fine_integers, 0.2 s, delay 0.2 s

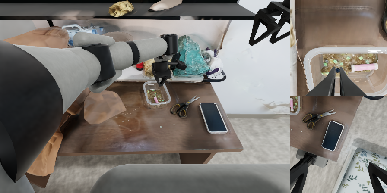R 477 -298 339, 13 14 -98, 35 -93 -9, 89. L 582 -21 76, 0 -6 -100, -98 -19 1, 6. Base. Camera 62 58 527, 69 -1 -72, 0 -100 1
47716,-29813,33879,-29666,-5217,-2390,8913,58161,-2139,7557,23837,-19721,649,617,0,0,0

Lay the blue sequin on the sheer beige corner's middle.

47721,-29808,33889,-29655,-5218,-2397,8908,57951,-2115,7489,23831,-19626,543,320,-4,8,4
